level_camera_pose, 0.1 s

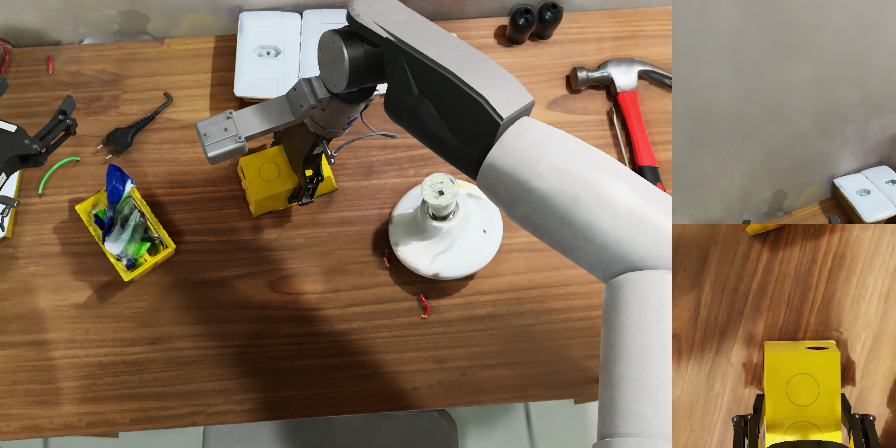R -60 922 335, -32 94 -11, -32 0 95, 63. L -312 740 346, 32 25 91, 95 -3 -32, 70. Camera 952, 0 96 28, 100 0 0
R485730334468594489468500595063 L422685337532525591595497468070

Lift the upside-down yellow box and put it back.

R485727334468594489468500595023
